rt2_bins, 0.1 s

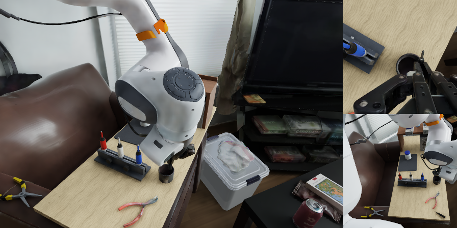R 460 -249 313, 38 18 -91, 43 -90 0, 8. Camera 45 -392 744, 81 29 -52, 36 -93 4

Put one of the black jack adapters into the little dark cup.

0 127 129 126 129 124 129 254
